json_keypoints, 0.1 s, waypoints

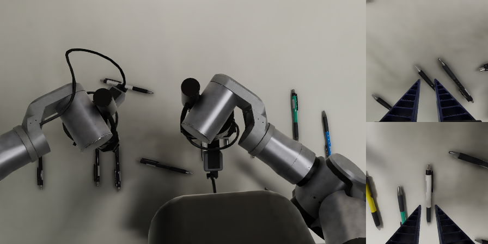R 331 -53 33, -6 0 -100, 0 100 0, 28. L 338 205 40, 6 2 -100, -60 -80 -5, 27. Camera 130 16 1138, 21 -2 -98, -8 -100 0
{"right": {"points": [338.3, -52.7, 152.5, 330.6, -76.6, 32.8, 330.8, -29.1, 32.8]}, "left": {"points": [330.1, 202.7, 159.6, 323.6, 186.0, 38.6, 351.7, 223.8, 41.1]}}

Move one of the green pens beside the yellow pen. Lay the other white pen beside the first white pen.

{"right": {"points": [341.0, -56.2, 156.7, 332.0, -80.6, 37.1, 331.8, -32.1, 37.0]}, "left": {"points": [340.0, 198.6, 165.1, 328.5, 187.4, 43.8, 367.6, 215.9, 47.1]}}
